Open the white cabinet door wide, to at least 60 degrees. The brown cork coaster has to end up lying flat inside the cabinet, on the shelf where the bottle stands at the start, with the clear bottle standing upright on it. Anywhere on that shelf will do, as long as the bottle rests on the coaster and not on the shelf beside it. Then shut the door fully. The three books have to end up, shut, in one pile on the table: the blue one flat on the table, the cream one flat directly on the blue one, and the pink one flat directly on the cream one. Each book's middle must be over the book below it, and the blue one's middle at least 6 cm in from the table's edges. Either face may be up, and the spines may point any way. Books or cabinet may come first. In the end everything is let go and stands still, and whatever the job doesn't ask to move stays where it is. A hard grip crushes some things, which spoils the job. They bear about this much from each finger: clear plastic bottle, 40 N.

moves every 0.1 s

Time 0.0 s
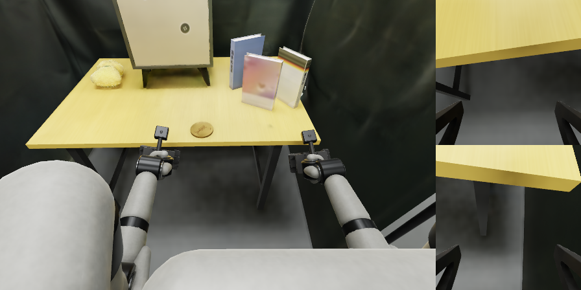C546 R582658385512566574598481501089e573605268 L447655388489564576598520497089e455604270

R497495501500500500463 L500494502498502500473 B500500499
R494490501501500501463 L500487505497504500472
R488478504503499502478 L501473511494509500485
R484471504503499502500 L501459517492512500500
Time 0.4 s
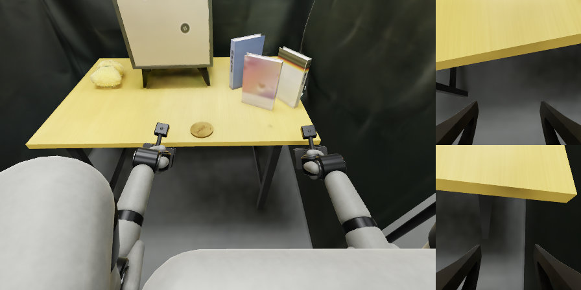C546 R579652387510564576598482502051e573605268 L448651389496571570597518487060e451600273

R478463504503498503500 L499443521490515501500
R475457505504498504500 L500435521487517501500
R473451506505498504500e487503501 L499428519487516501500
R472450506505498504500e484503504 L497426518488514501500
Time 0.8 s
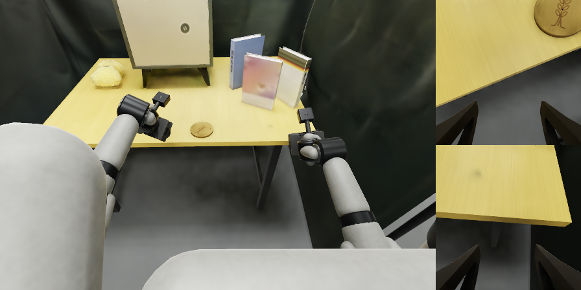C546 R572636389506561579599485503052e572605268 L450631394509582557592514464060e440585285

R470447506506497505500 L496428511488512501500
R471449505505496504500 L497428508488510501500
R473445506506496504500 L498426506490508501500
R471443506506496505500 L499425504492507501500
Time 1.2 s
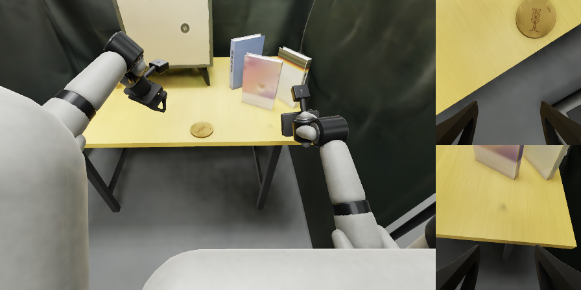C546 R560616390499556583599491507052e568605272 L451606397517591537585506447060e434557297

R471444504506496505500e484495515 L499434502494506501500
R472444503506496505500e483494516 L498443501495504501500
R473445503506496505500 L498460501497502501500
R474446503507496504500 L500472501
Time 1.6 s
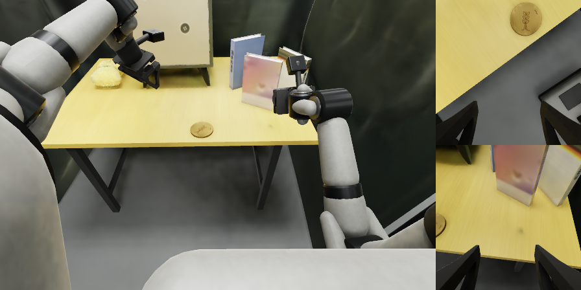C546 R548592392490548587599497513052e562602279 L450584397518594528581502442060e436537301

R477453502506497503500 L502486501
R481461500504497503500 L502495500e503491501
R488473500503498503500 L501498500e503493501
R492480500503499502500 L501496502
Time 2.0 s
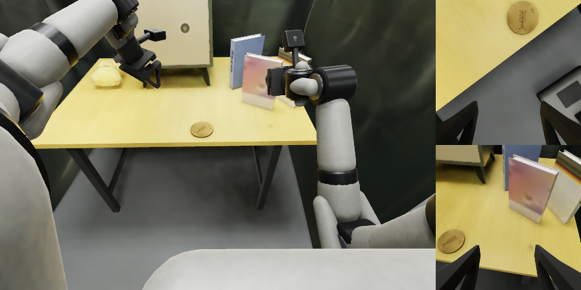C546 R541578392485543589599499517052e559599284 L451584396519595527581501441060e437534301

R495491500 L500493503
R498496499 L500494502
R499498499 L500495502
L500497501
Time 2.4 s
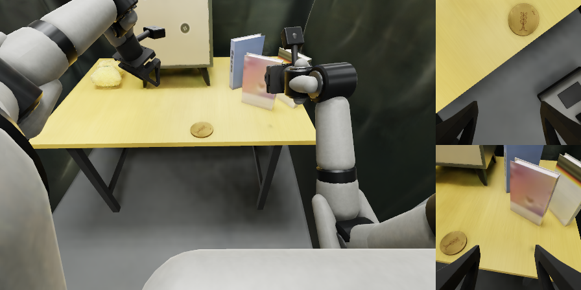C546 R540577392485543589599499517052e558598285 L451583396518594528581501441060e437534301

hold
hold
hold
hold
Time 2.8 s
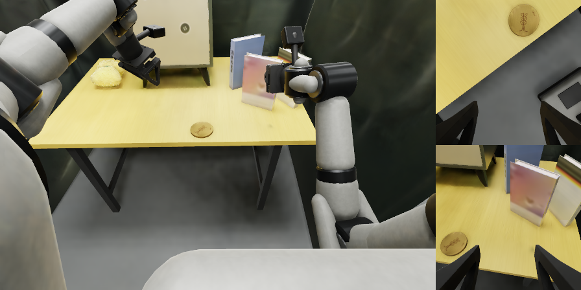C546 R540577392485542589599499517052e558598285 L451582396518594528581502441060e437534301

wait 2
B505501497
B510502493
B514503491
B518503490
B519503490
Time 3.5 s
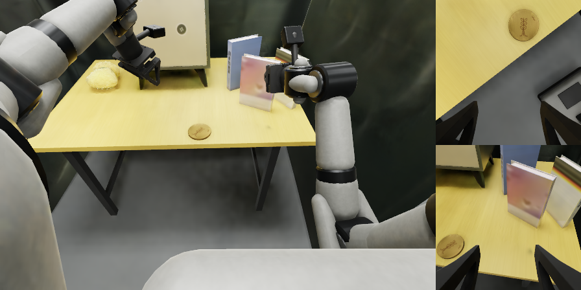C546 R539578392485542589599499517052e558600284 L450584396518594528581502441060e436536300

B519503490
B519504489
B519504489
B519504489
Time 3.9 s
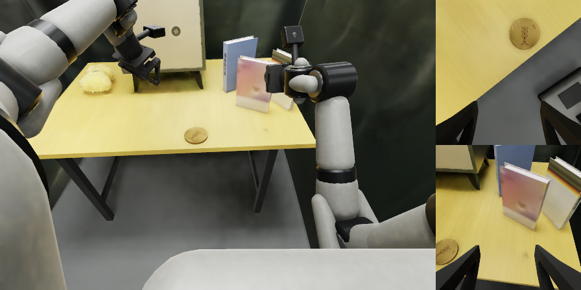C546 R536579391485542589598499517052e555601283 L447585395518594528581502442060e434537299

B519504490
B519504490
B519504489
B518504489
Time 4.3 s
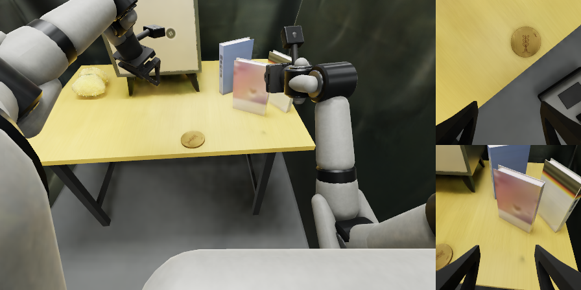C546 R540576393485542589599499517052e558598286 L450582397518594528581502441060e437533302

B518503490
B518503490
B519503490
B519504489
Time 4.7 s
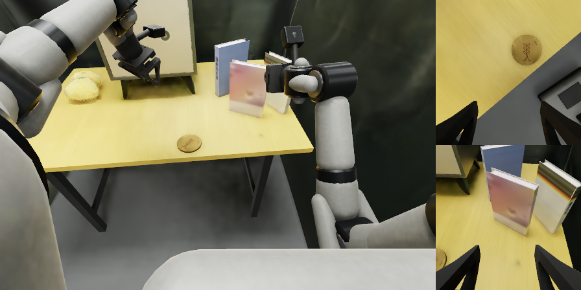C545 R540575391485542589598499517052e559597283 L451580395518594528581502441060e437532299

B519504489
B519504489
B519504490
B519504490
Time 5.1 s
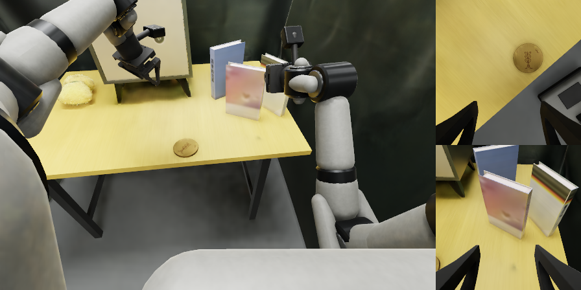C546 R542575388485542589599499517052e561597280 L453581392518594528581502441060e440532296

B519504489
B519504489
B519504489
B519504490
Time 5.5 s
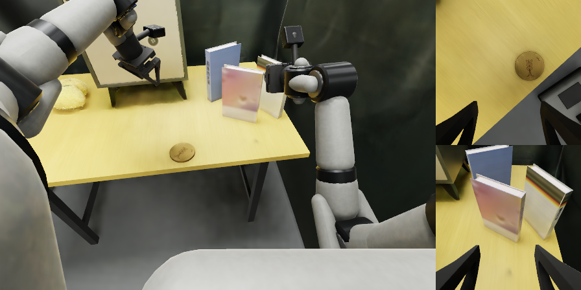C545 R540573393486542590599499516052e557595285 L451579398519594528580502440060e437530302

B519504490
B519503490
B519503489
B519503489
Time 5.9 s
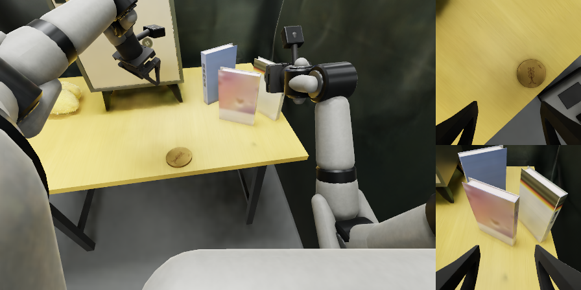C546 R539575391485542589599499516052e557597284 L450581396518594528581502441060e436532300

B519504489
B519504490
B519504490
B518504490
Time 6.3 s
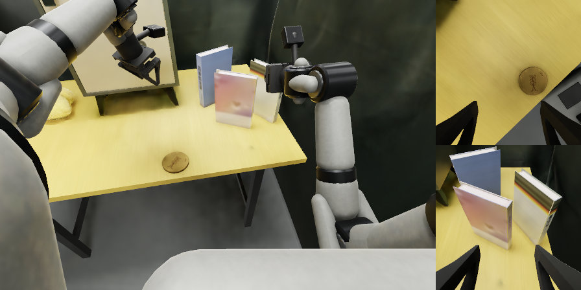C546 R543576395485542589599499516052e561598288 L454582400518594528581502441060e440533304

B518504490
B518504489
B519503489
B519503489
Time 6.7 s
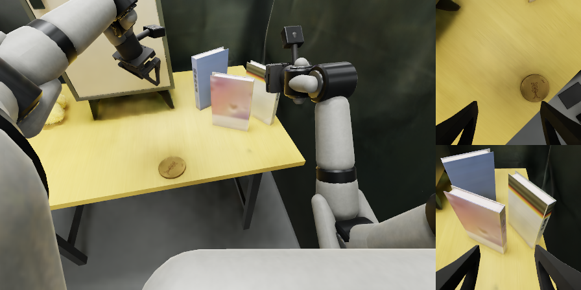C546 R540574391484542589598499518052e559596284 L451580395518594528581502442060e438531299

B519503489
B519503490
B519503490
B519503490
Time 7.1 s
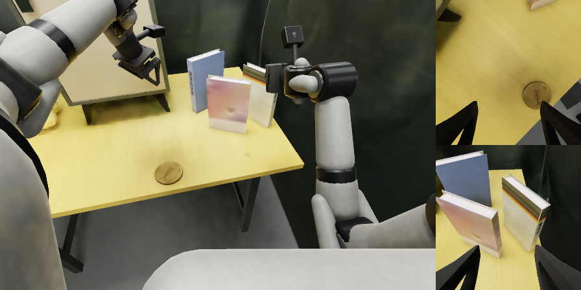C546 R542572394484542589598499518052e561595286 L453578397518594528581502442060e440530301

B519503489
B519503489
B519503489
B519503489
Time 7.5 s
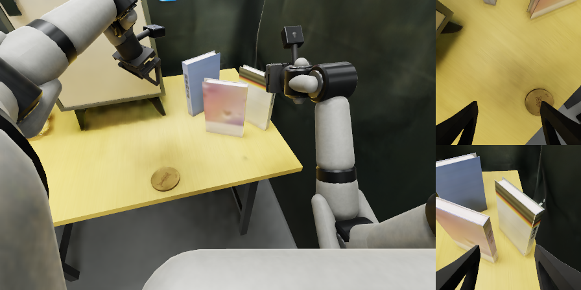C546 R540578393485542589599499517052e558600286 L451584397518594528581502441060e437536301

B519502490
B519502490
B519502490
B519503489
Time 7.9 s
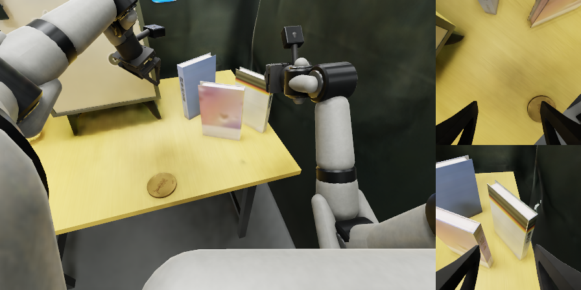C546 R539574391484542589598499518052e558596284 L450580395518594528581502442060e437531299

B519503489
B519503489
B519503489
B519502489
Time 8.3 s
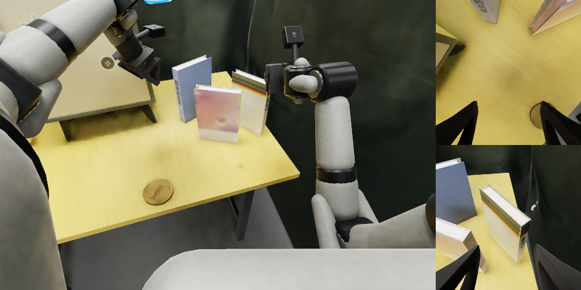C546 R540576392485542589599499517052e559598284 L451582395518594528581502441060e438533300

B519502490
B519502490
B519503490
B519503490
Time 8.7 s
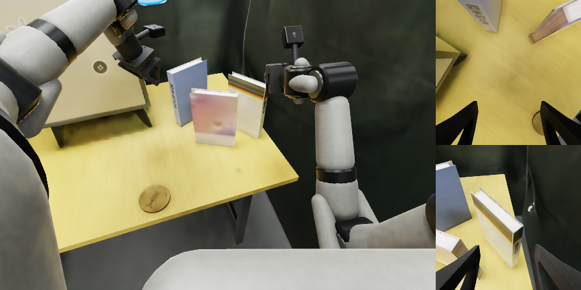C546 R540573390485542589599499517052e558596283 L450579394518594528581502441060e437531298

B519503489
B519503489
B519503489
B519503490
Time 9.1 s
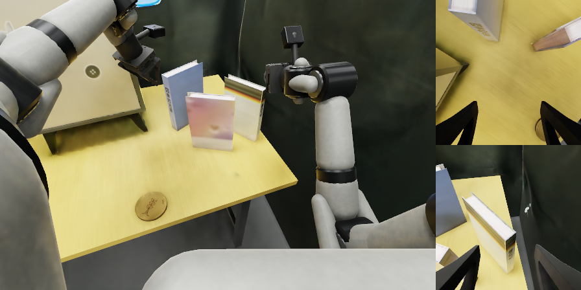C546 R537574390485542589599499517052e555596283 L448580395518594528581502441060e434532299

B519503490
B519502490
B519502489
B519502489
